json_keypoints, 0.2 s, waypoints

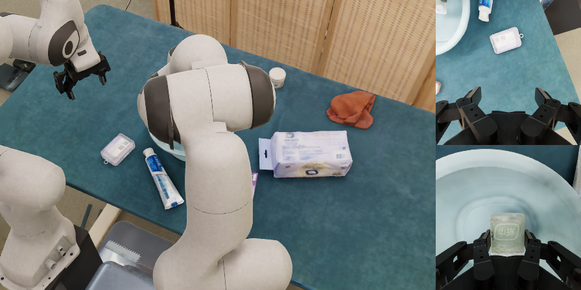R 438 51 60, -1 -1 -100, -87 50 0, 48. L 362 320 203, 1 0 -100, -87 50 0, 85. Camera -314 -382 1256, 51 24 -82, 42 -91 0
{"right": {"points": [438.4, 52.3, 180.2, 467.2, 33.7, 60.2, 407.9, 67.9, 60.1]}, "left": {"points": [361.4, 320.1, 323.2, 316.6, 346.5, 203.1, 407.4, 294.2, 203.4]}}

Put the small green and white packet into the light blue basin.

{"right": {"points": [440.9, 54.3, 154.0, 453.0, 46.5, 34.1, 428.5, 60.6, 34.0]}, "left": {"points": [361.4, 320.4, 323.2, 316.5, 346.7, 203.1, 407.2, 294.4, 203.3]}}
